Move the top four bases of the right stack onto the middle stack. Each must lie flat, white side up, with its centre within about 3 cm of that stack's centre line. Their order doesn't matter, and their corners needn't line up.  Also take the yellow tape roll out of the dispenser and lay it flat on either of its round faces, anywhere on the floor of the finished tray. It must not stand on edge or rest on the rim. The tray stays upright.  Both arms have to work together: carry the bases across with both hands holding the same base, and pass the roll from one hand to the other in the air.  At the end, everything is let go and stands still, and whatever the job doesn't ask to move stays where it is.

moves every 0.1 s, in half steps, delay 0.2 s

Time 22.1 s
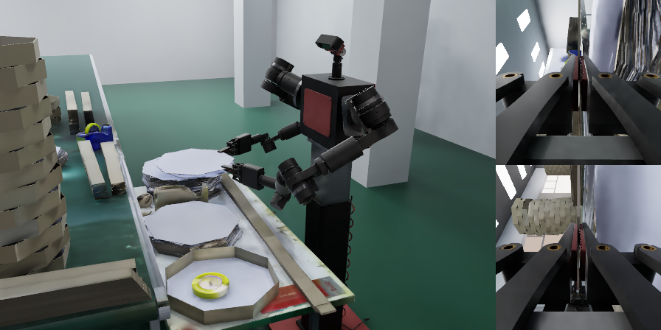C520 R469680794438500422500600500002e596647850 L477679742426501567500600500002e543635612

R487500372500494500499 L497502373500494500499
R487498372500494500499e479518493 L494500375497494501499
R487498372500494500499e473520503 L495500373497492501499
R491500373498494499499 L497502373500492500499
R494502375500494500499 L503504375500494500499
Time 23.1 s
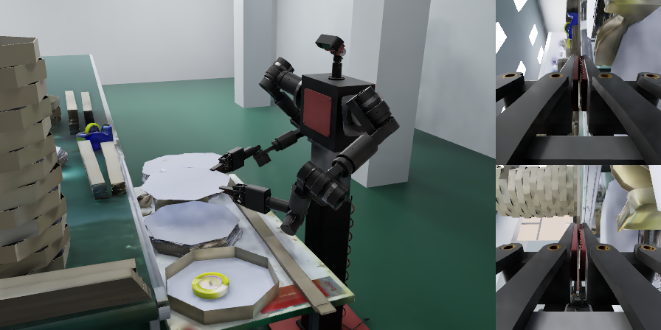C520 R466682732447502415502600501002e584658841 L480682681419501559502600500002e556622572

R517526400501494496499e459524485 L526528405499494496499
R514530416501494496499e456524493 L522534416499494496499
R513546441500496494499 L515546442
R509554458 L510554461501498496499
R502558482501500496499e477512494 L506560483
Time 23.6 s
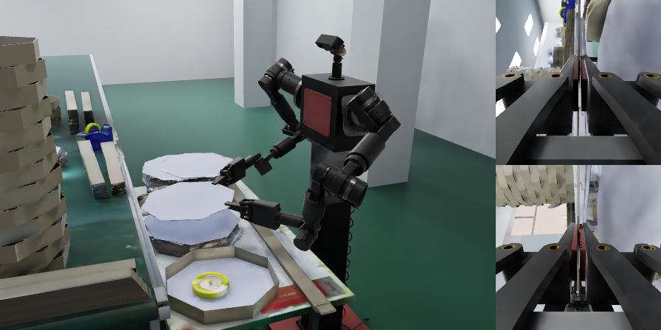C520 R469690709451504413505600502002e577663835 L485689658417504555506600502002e564620564

R502560494502500494499e470512513 L501558496501500496499
R503548499 L501546503
R500536500 L502534501
R500520500505500498519 L502520501495500496519
R502512501510498497519e477502541 L502510501490500492519
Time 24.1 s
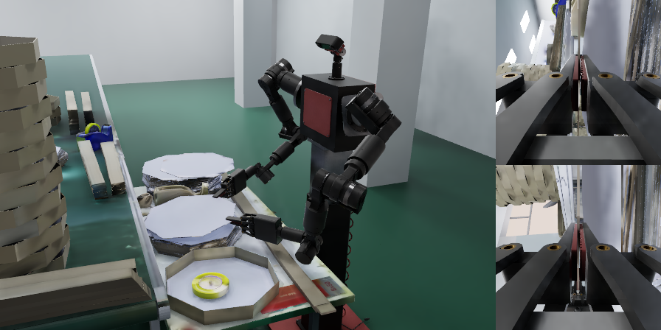C520 R470702707451506413508600503002e572665834 L486702656417506555508600502002e564624566

R503508503514498497516e466502560 L504508499484502486516
R504510506518498496505 L503508497481502482500
R514506514516498497500 L511504487484500486500
R521506525513498500500 L522502480487500489500
R529506538507500498500 L538502471492500493500
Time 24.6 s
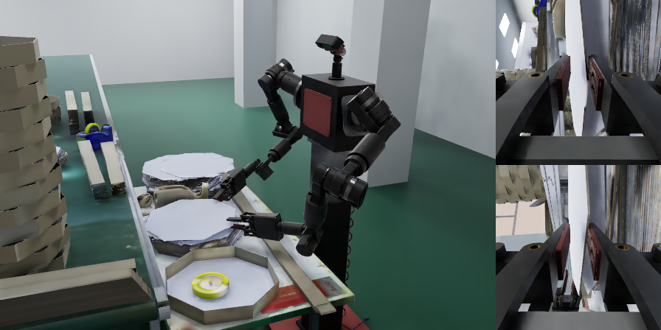C520 R470704708452518414509598515019e568665843 L488704656419522554519598489020e565619562

R535506551 L547500464
R532506548 L543502469e536496477
R524506539 L535502474e532500482
R511504521 L518502485
R504504508 L506502494
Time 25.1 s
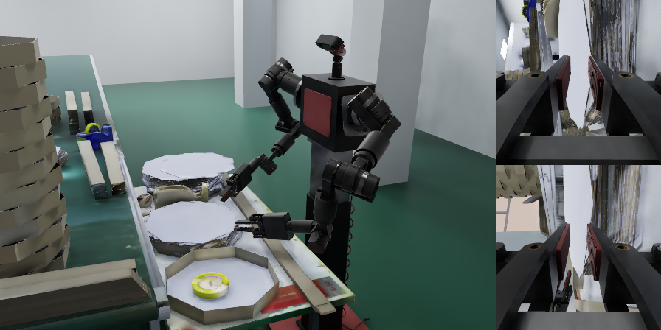C520 R478705717453521414509598518019e572661851 L497704650420526554522596485020e570614556

hold
hold
R504476501495500502510 L511486506505500508517
R506448500489500507510 L521470514510500514517
R506414502482500508507 L527466544513502517513
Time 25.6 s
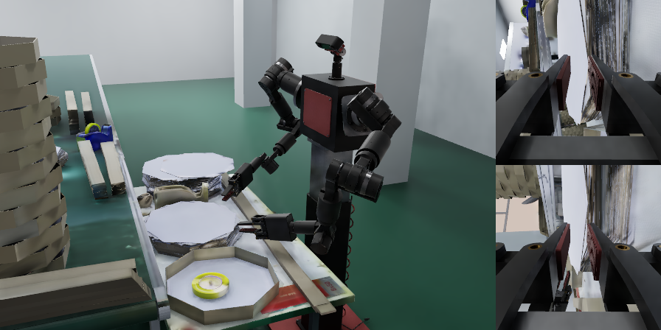C520 R479703718452519414509598517021e575659851 L498703648419523553519597487023e571616556

R505392504479502511500 L523462570513502517500
R488404528481502510500 L515476605509504510500
R471426551485504505500 L506488625507506505500
R444460580492506504500 L499490638505508504500
R426482599497506501500 L498492640506508502500
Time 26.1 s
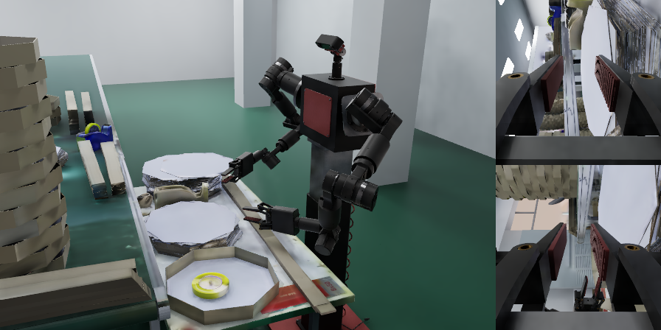C520 R476681723450502413501600502027e580656852 L503696668418509557507600494036e569627565

R423492608501506503500 L498490642506506502500
R431492609501506503500 L498492642504506501500
R431494609502506501500 L498492642504508501500
R426496609502506501500 L498490640503508503500
R436492611502506501510e497500509 L498490640505508504500
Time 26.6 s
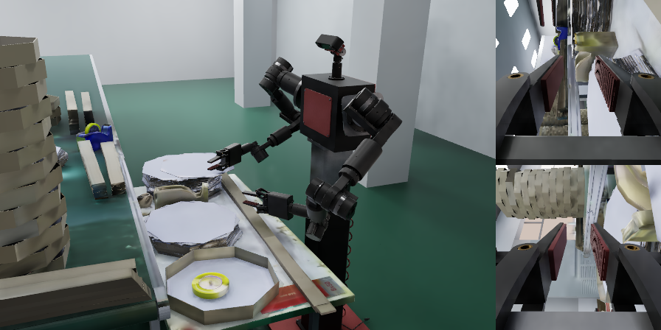C520 R458677749445500416500600499027e576654862 L501694703422506562504600496036e560640584

R448492613502506501510e508502495 L498490642506508502500
R481490617503506503507 L498490642503506503500
R510486620502506501500 L499490642503506503500
R532484622500506500500e560468494 L489492636504506501500
R544484625e566474477 L475496629504506501500
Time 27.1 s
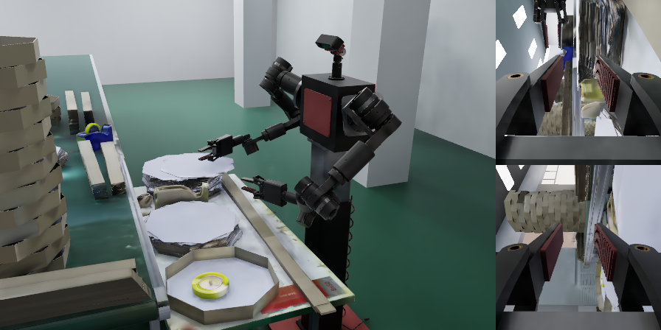C520 R449674778441500419500600500035e578650867 L500693738425502566501600498036e555648610

R545484627502506501500 L448502615
R545484627503506499500 L428506606
R547484623501506498500e540480483 L423506589
R546484619e532496471 L430504577
R534488595502506501500 L451500554
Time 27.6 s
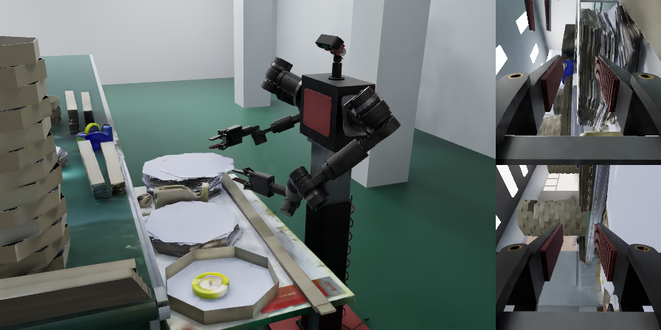C520 R461669809439500421500600500035e589642867 L485694765427500568501600501036e554648635

R525490571 L467498537
R515494535e503508486 L486500516
R504500512e498516482 L496498505
hold
hold
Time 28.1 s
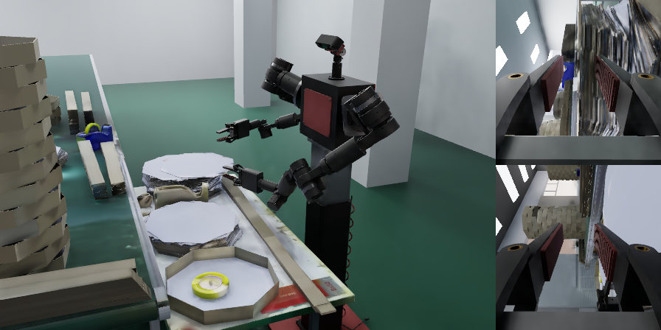C520 R467667824437500423500600501035e593642864 L477694773427500568500600500036e555646647

hold
hold
L500500500499500502465
L500500500499500502465
L500500500500500500476
L500500500500500500495
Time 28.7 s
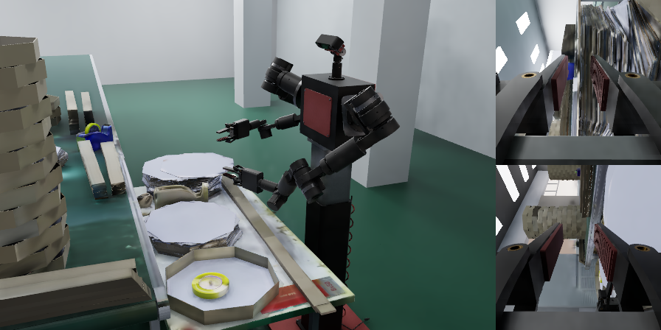C520 R467667824437500423500600501035e593643862 L477694773427500568500600500005e555646647

hold
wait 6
Re496520475 L500494500
Re494526470 L500486500
L494472498
L491458497
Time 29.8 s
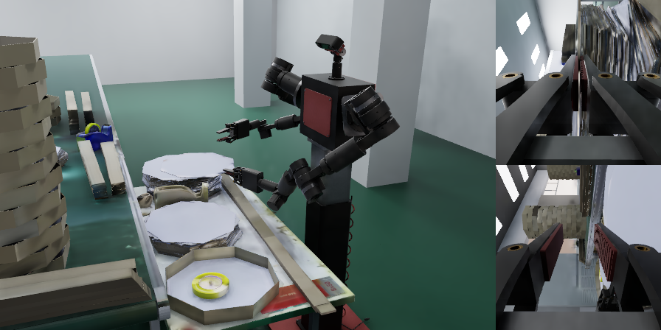C520 R467667824437500422500600500035e592644861 L478693774427500569500600500002e553646646

R507512509 L474448489
R515524518 L467446486
R521544525e488522481 L467456486
R522558527e482528481 L474466489
R504554506 L487480495
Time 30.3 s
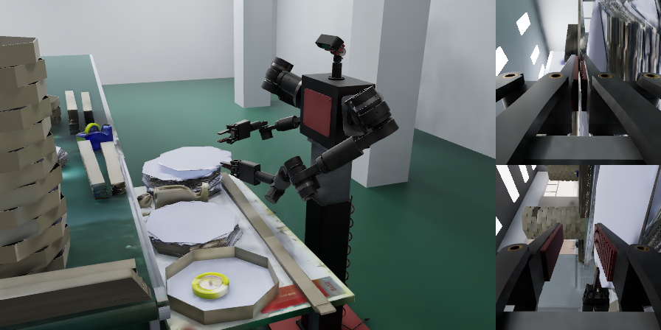C520 R469671827437500422500600501035e591647859 L473683772427500569501600500002e548642641

R486544486 L494492498
R474526465
R466512458
R472502464498500499466
R480500474498500499466
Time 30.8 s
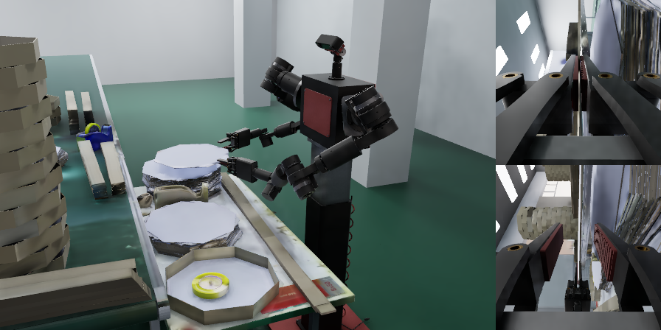C520 R466681824436501423500600501035e587651857 L471680771427500569501600500002e546640639

R490500486500500500477e501498504
R498500495e502492511
R501500496 Le493492502
Le493492502
hold
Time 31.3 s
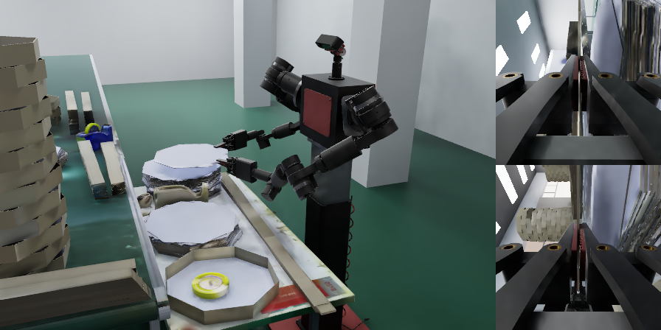C520 R463681821436500423501600500002e587652856 L470680770427500568500600500002e546640639

hold
hold
hold
hold
hold
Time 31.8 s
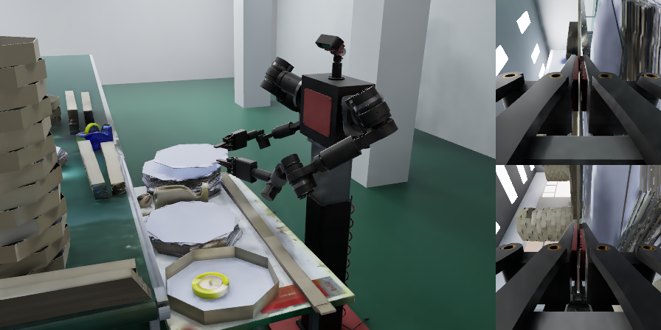C520 R463681821436501423501600500002e587652856 L470680770427500568500600500002e545639638

R499500478 L501500479
R499500457 L502500458
R498500425500496500499 L504500429500498500499
R496498405e513498481 L502500405500496500499
R497498384500494500499e516496480 L503500386500494500499
R499498374498494499499 L503504374498494499499
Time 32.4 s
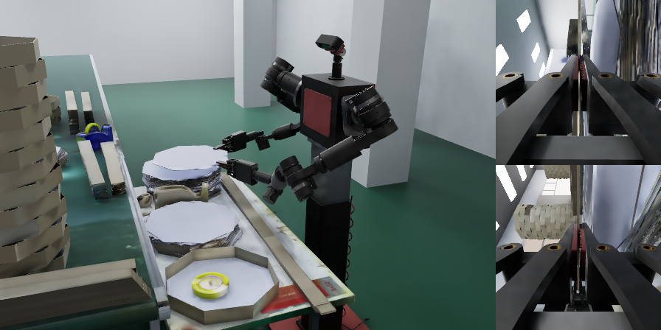C520 R462681807438500422500600500002e589653851 L471680757426500567500600500002e544638626

R498500372497494501499 L504502372500494500499
R496498371e504504478 L502500371
R496498371500496500499e499502491 L503502369500494500499
R498498370501494498499 L503502369499494497499
R498498370500494500499 L504502372501494498499
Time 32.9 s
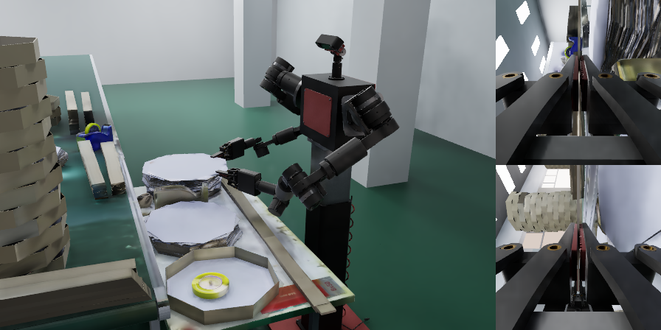C520 R462681775441500420500600500002e590654844 L472680725423500564500600500002e546635601

R498498370499494502499 L506502372
R505502374500494500499e478516490 L511506374500494500499
R509502376501494498499e477514500 L516508378499494497499
R518508379499494496499 L524510381499494496499
R521510382499494497499 L528512382499494497499
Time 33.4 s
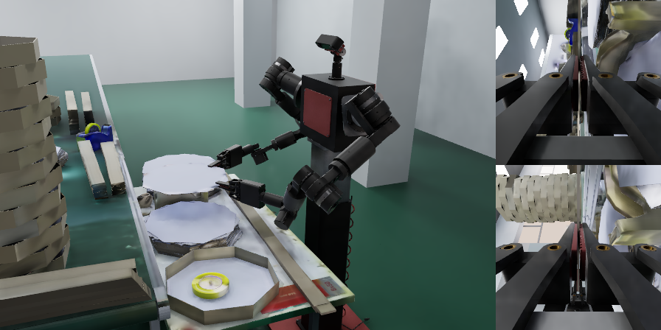C520 R462682743445501417502600500002e587658838 L475681694420501560502600500002e554628579

R523510383501494498499e475516480 L529516385501494498499
R523512383501494496499e470518489 L531516386501494496499
R524518398499494496499 L530524400499494496499
R519526411499494496499 L525530413499494496499
R512540438e472516483 L517544440
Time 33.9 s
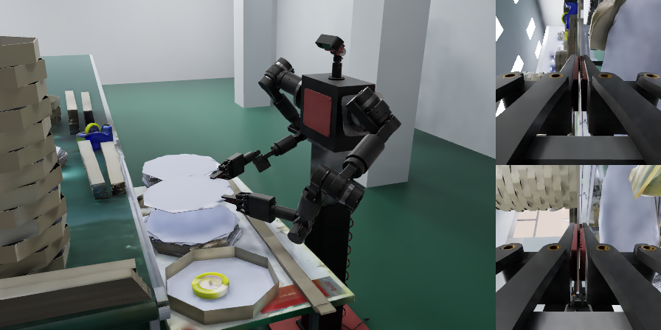C520 R467685715449503414504600501002e581661833 L483685666417503556504600501002e564622564

R507548456501498496499e470514494 L511552459501498496499
R506556479500498494499 L507558481502500494499
R503558492501500496499 L504560495
R500546500 L502548501
R498534499501500496499e476510519 L501534503501500498499
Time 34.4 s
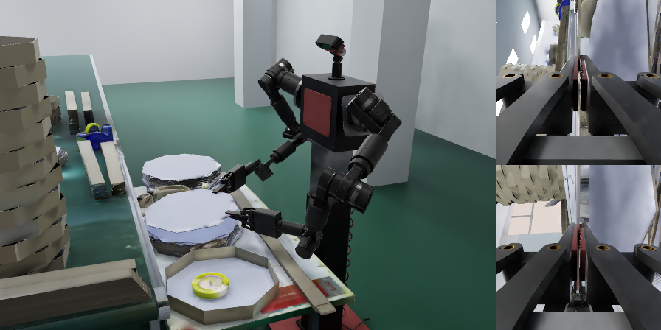C520 R470698706451506413508600502002e576664829 L486697657417506555508600502002e567624563

R497520501505500498519e469510544 L500520500496500494519
R502510501509498499519 L502512501491500490519
R504506501514498497516 L503506499486500486516
R503506503518500496505 L502508494481500482500
R512504515515500499500 L513506488484500486500
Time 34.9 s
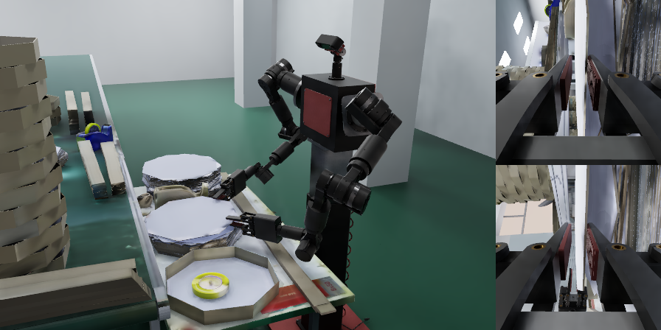C520 R470703706451513414509599509019e572665835 L486703658418514555514599495020e567624563

R518504526511498500500e474492567 L521502482489500490500
R526506541507500498500e496484563 L538502471495500492500
R535502549 L549502465
R530504545 L544502467
R523504536 L535502474
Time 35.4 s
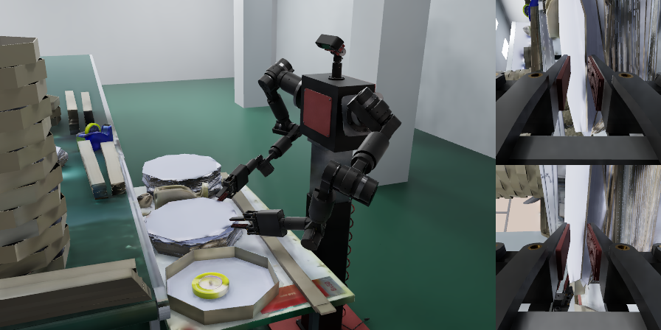C520 R475704713452521415508598519019e569663847 L493703653420526553521597485020e570616557

R511502521 L518502485
R504500508 L506502496
L503502499
hold
hold
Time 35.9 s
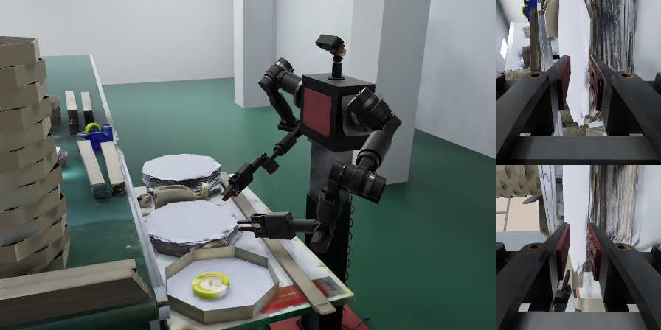C520 R479705717452521415509598519019e575659850 L498704650420526553522597485020e573615555

R497476509493500502510e504496506 L511486506504500508517
R498450516490500505510e516490508 L519470513510500514517
R489428536491500518507 L523466542513502517513
R480416555495500530500 L522464568513504517500
R457434578514500550500 L510476601510506512500
R441456591534500570500 L497488625506506506500
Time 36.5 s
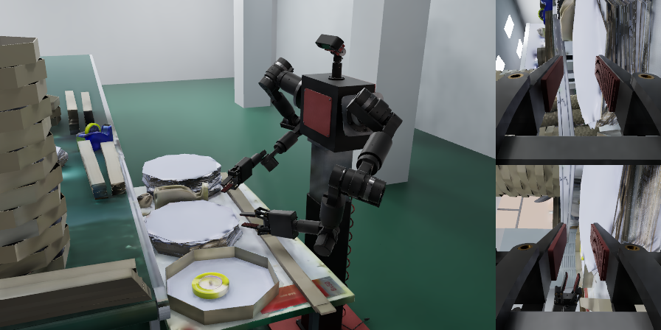C520 R476690723451509413496599513027e578657851 L501696657418512556510599492036e572621559

R426474603547500581500 L491492637506508502500
R421480607552500585500 L490492639506508502500
R420482609554502586500 L490492639505508504500
R420482609554502586500 L492492640506508502500
R415486605549502575500 L492492640506508502500
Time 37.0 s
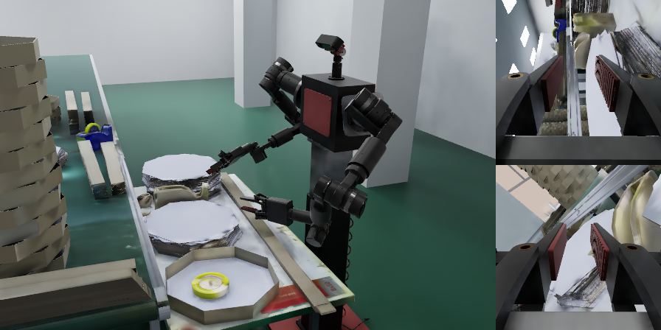C520 R458681748446505416433557547027e579657854 L499694689421506561505600496036e564635575

R412488602544502565500 L490490639505508504500
R403492590531502539500 L490490639503510503500
R394500581518500515500 L492490640503510503500
R388506574514500503500 L479494635503508503500
R385506571510500495500e393506544 L468498629504506501500
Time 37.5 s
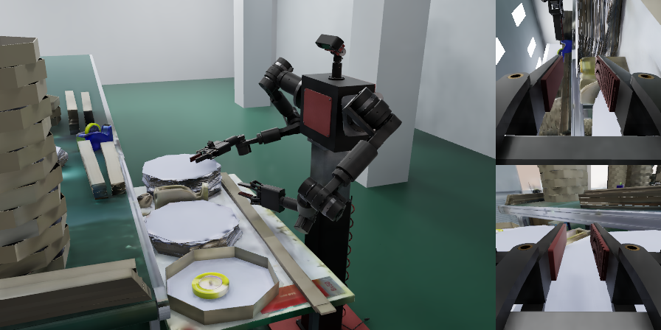C520 R435680773442508419419503558027e566660859 L496693723425502567501600498036e556644598

R386506569509500493500e388502538 L444504614
R383506570509500493500 L426508603
R385506571509500493500 L424506587
R386504569509500493500 L430504577
R388506568509500493500 L451502554
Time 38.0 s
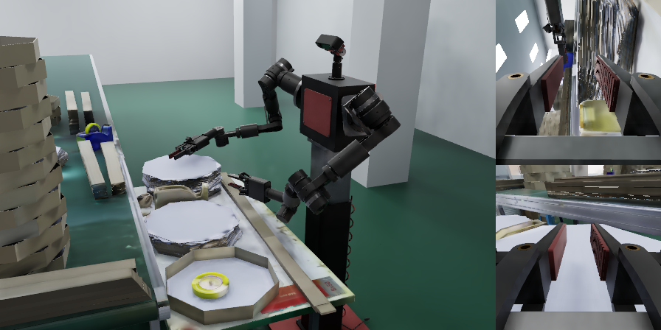C520 R406683791443518420419504559027e538660869 L481695750427501568501600500036e551646621

R393508567509500493500e385476501 L470498536
R415518563506500496500e407484487 L487498519
R436524558503500499500 L495500507
R463528544
R478522532
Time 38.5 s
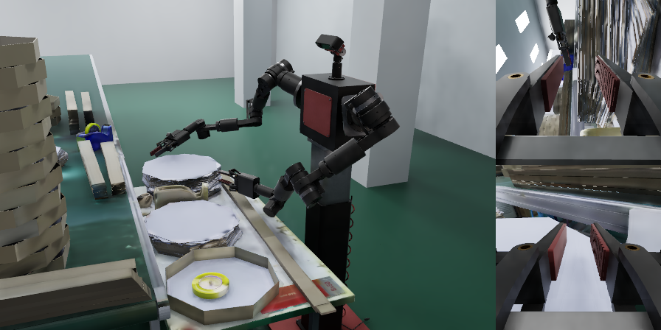C520 R383687808444525421419504559027e515655872 L473695758427501568500600500036e550645633

R493512514
R497504503
R500500500
hold
hold
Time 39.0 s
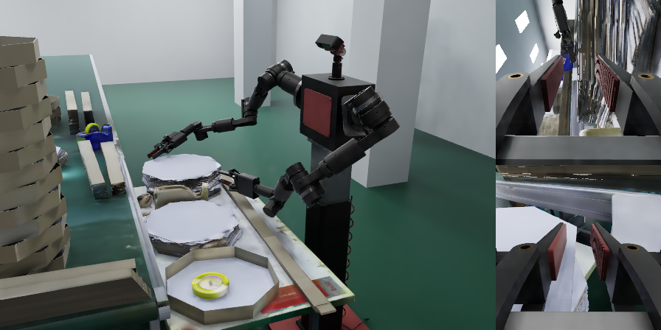C520 R380690813443526422420505559027e510653870 L473695758427501568500600500036e550645633

hold
R505504508
R514510516
R512514513
R507518511
R511512500
R517504489
R538500471
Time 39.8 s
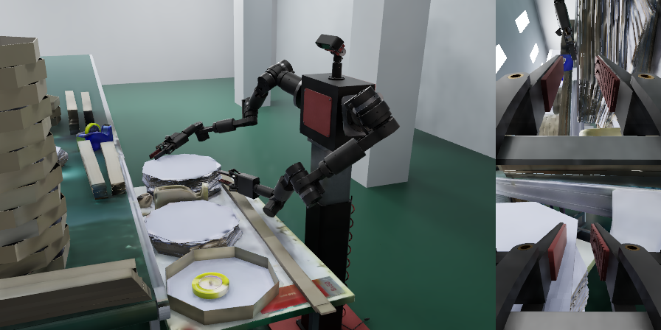C520 R382692815444525421420505559027e513654871 L473695758427501568500600500036e550645633

R558502464
R568504459
R569504457
R558502464
R549502471e552516487
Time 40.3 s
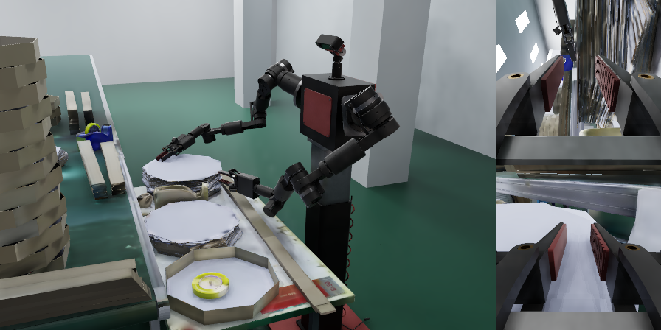C520 R396692805444525421419504559027e524657871 L473695758427501568500600500036e550645633

R526502486e528512487
R508502496
hold
hold
R509478505494500504500 L495500502499500502465
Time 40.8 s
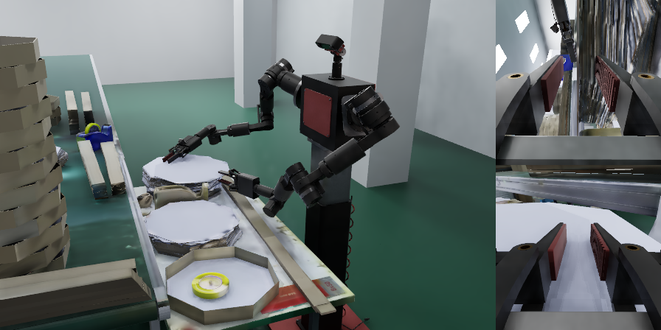C520 R402692801444525421419504559027e533660870 L473695758427501568500600500036e550645633

R517454511488500509500 L490500505499500502465
R547440517474502495509 L491500507500500500476
R573434520461504477509 L494498506500500500495
R603446522451508454508 L497500503
R622460523444508437500e614486501
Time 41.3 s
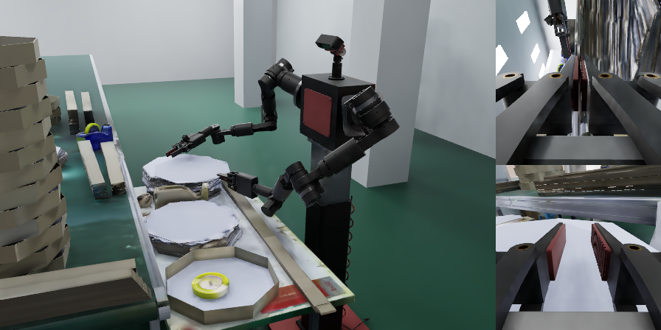C520 R411681804444514418421520558033e542659870 L471694759427500568500600499002e550645634

R630468522444508433500e624478494 L500496500
R630468524444508433500 L500492500
R632468522442508432500 L500476500
R630470522442508432500 L500462500
R625482526450508439500e615462452 L499450497
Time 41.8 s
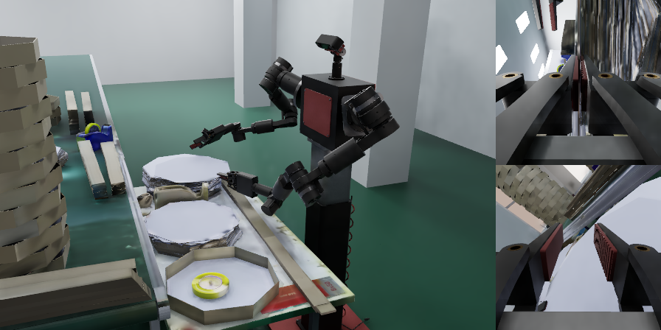C520 R443671809443504418460586532035e570653869 L472693761427501569500600499002e549644634

R620494533456508446500e605468434 L498444499
R593526542472512466500 L498452499
R574552544486512484500 L496462499
R535560521495508492500 L498480499
R505554498497504497500e494524470 L498492499
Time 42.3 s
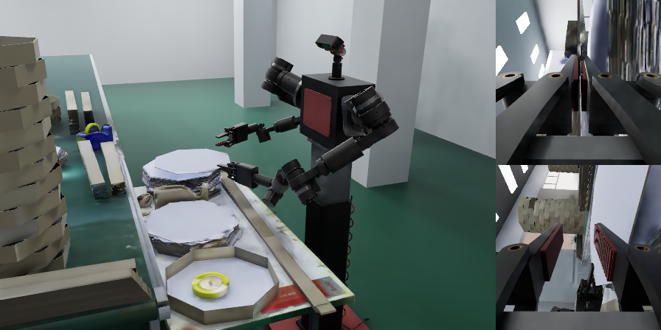C520 R469674817438500421498600502035e592645860 L472682761427501569501600499002e546641629

R479534475e484530473
R466516458
R469504461500500500466
R477500470500500500466
R488500485500500500476
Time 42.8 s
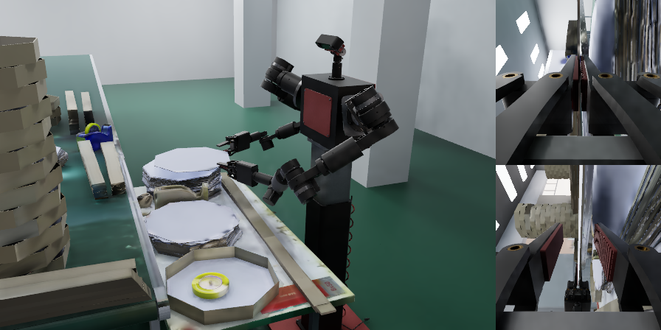C520 R466681812437500423500600500025e591649855 L471681760427501569501600499002e545640628

R496500494e500492513
Re501490515
hold
hold
hold
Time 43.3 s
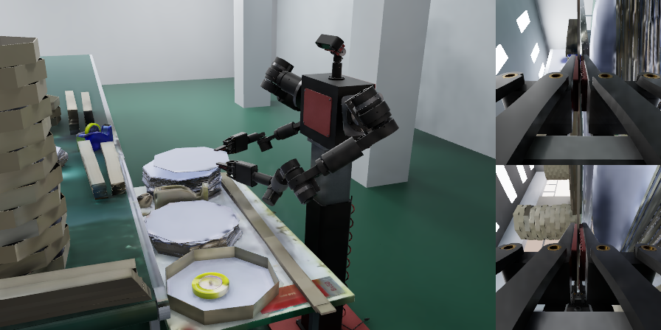C520 R464682810436501423501600500002e591649854 L471681760427501568501600500002e545640626

hold
R499500478 L502500477
R499500457 L503500456
R498500425499496502499 L503500427500496500499
R497500403e503502486 L503500403
R496500382500494500499e504500489 L504502384503494499499
R497498373500494500499 L503502374501494498499
